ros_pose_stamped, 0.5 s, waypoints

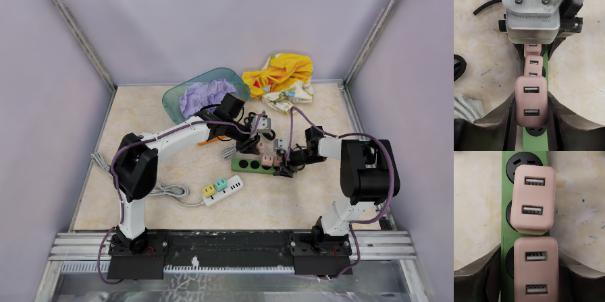R 283 -186 19, 8 83 -55, 100 -10 -1, 46. L 304 -110 138, -10 -83 -54, -99 9 5, 26. Camera -112 -22 857, 49 3 -87, 0 -100 -3
right_pose: {position: {x: 0.2833, y: -0.1863, z: 0.0190}, orientation: {x: -0.655, y: -0.590, z: -0.348, w: 0.320}}
right_gripper: {position: 0.0465}
left_pose: {position: {x: 0.3039, y: -0.1095, z: 0.1381}, orientation: {x: 0.600, y: -0.642, z: 0.306, w: 0.366}}
left_gripper: {position: 0.0261}

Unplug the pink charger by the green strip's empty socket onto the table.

right_pose: {position: {x: 0.2811, y: -0.1905, z: 0.0200}, orientation: {x: -0.655, y: -0.586, z: -0.349, w: 0.324}}
right_gripper: {position: 0.0010}
left_pose: {position: {x: 0.3025, y: -0.1058, z: 0.1511}, orientation: {x: 0.591, y: -0.651, z: 0.314, w: 0.358}}
left_gripper: {position: 0.0000}
